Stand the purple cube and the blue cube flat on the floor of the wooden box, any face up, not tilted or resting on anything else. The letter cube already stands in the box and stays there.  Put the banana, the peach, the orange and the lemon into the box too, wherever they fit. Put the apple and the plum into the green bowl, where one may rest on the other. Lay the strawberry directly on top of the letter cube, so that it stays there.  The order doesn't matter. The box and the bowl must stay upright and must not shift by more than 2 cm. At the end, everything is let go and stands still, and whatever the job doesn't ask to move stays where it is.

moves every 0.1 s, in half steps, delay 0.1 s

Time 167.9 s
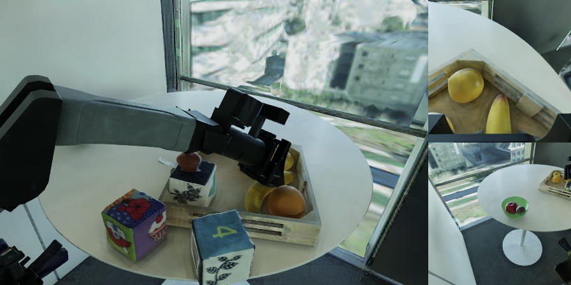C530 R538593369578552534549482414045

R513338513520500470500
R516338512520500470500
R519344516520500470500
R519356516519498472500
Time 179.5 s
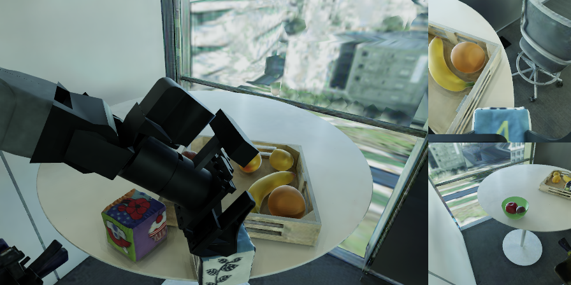C530 R508581319572568516526495403066

R500500500500498500485
R500500500501498498485
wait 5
R499484502
R499468502
R499426502500500500490
R500384500
R502346501
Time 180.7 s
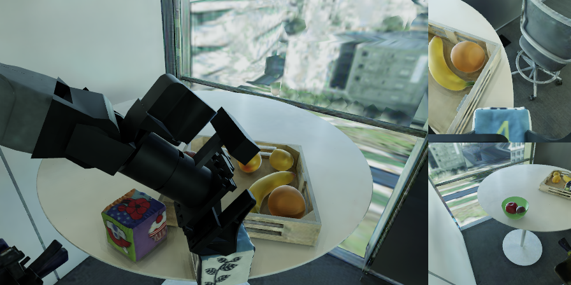C530 R508579319571569515526495404065

R495334497
R482356491
R473382486499500506490
R466406498495494509490
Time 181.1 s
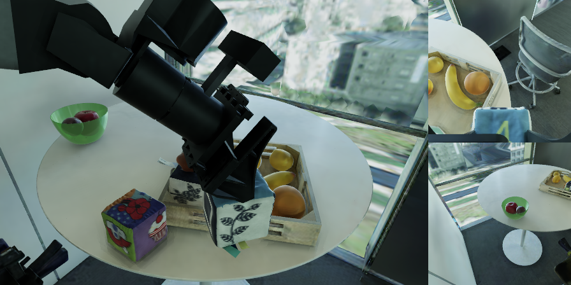C530 R512555321575564517525496403065

R464418513495488509490
R465440542494476506490
R466468568492466505490
R466502584490458505490
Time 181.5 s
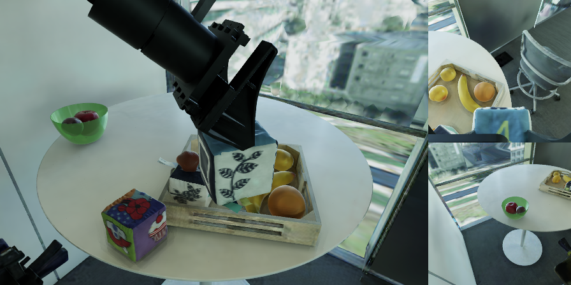C530 R510538324576562521531495405065

R468516588490454505490
R474514587492454502490
R476502586495454497490
R479492590498454492490
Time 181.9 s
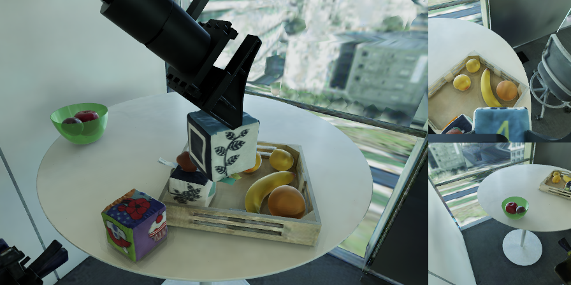C530 R506541338568564535551493414065

R479488593499454490490
R482486596503452488490
R486486597504452486490
R486486597505454484490
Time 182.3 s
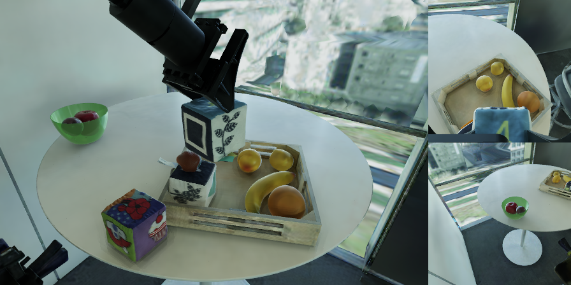C530 R502541352560563549569490428065

R488482598508454484490
R487480599510454483490
R487480599511452481490
R487480599511452481490
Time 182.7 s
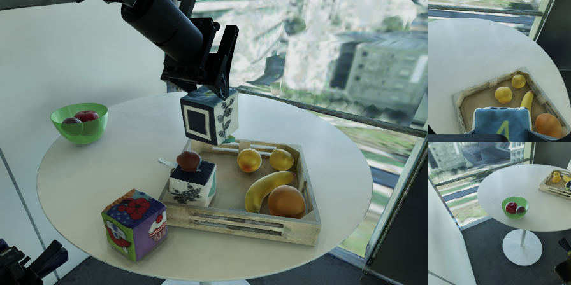C530 R500542366551559562582488444065

R487480599514452480490
R486488601513452482490
R482496601515452483490
R484522586508460491490
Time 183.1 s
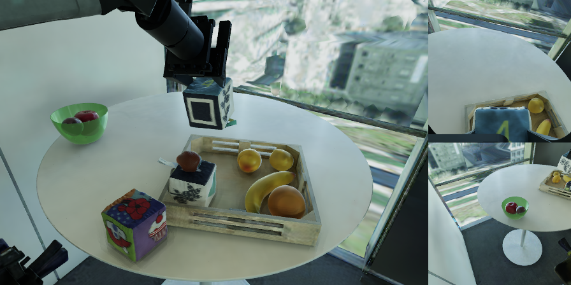C530 R498542380539553575592484463065

R484544570504466498490
R490564543497478505490
R495576525492486509490
R497580512488492512490
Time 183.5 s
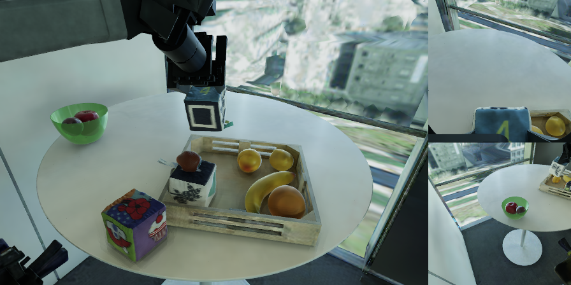C530 R496551389527553580596485477065

R498580508487494513490
R495580504486496515490
R493572503487496513490
R493556500489496510490
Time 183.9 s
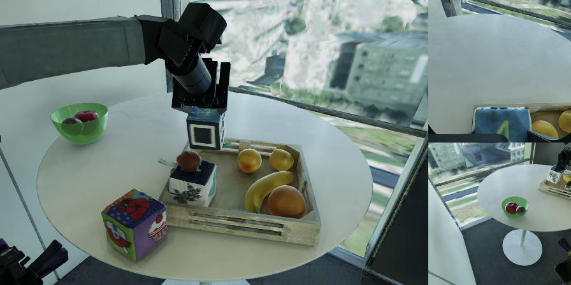C530 R497564391522560577597490479065

R493536500493496508490
R493526503494498506490
R493522503494498506490
R495522504495498504490
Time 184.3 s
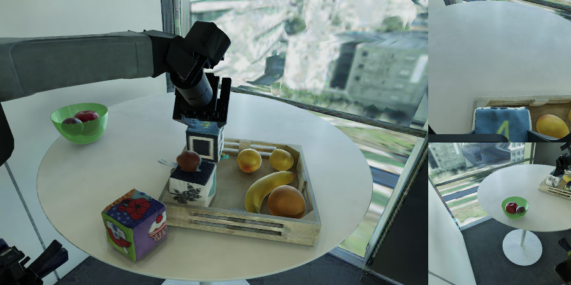C530 R497570390520563575598493480065

R495524501494498506490
R493524500494498506490
R493524500494498506490
R493524500495498504490
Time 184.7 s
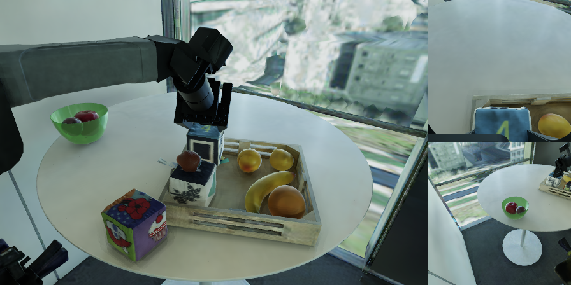C530 R497573391519565574598494480065

R493516500
R495510501
R493510503
R493510503
R495510501
R495510501
R495510501
R495510501
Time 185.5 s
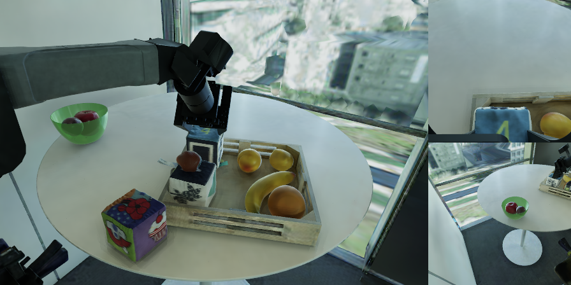C530 R497575391518566573598495481065

R496506500
hold
hold
R500498500500500500514
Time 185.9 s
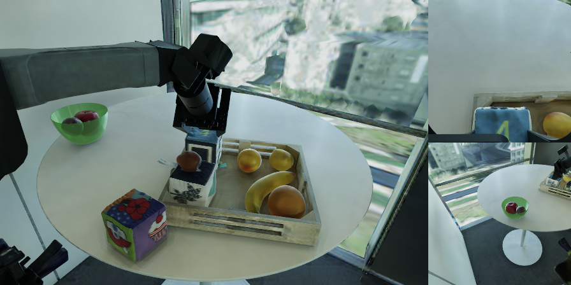C530 R496576391517567573598496481065

R500496500500500500509
R500496500500500500508
R502496501
R502496501
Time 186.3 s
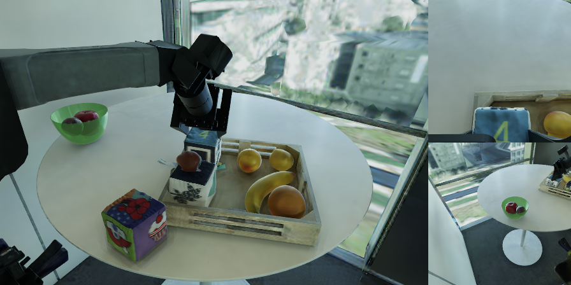C530 R496576391517567572598496481075

R502496501
hold
hold
hold
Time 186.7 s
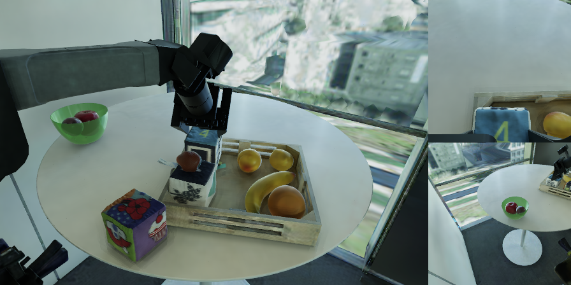C530 R496576391517567572598496481074

hold
hold
R500502500500500500475
R500502500500500500475
R500502500500500500485
